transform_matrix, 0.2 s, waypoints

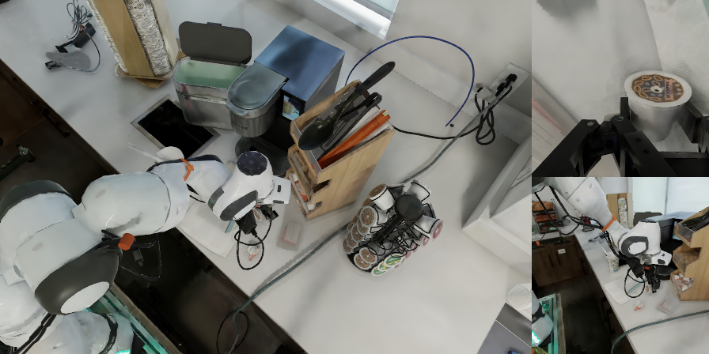R 570 -102 20, 9 -2 -100, 23 97 0, 48. Camera 263 -377 1056, 35 30 -89, 65 -76 0
matrix: -0.970 0.227 0.091 0.570 0.226 0.974 -0.018 -0.102 -0.093 0.003 -0.996 0.020; gripper: 0.048

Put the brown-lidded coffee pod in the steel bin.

matrix: -0.970 0.227 0.092 0.563 0.227 0.974 -0.016 -0.101 -0.093 0.006 -0.996 0.021; gripper: 0.008
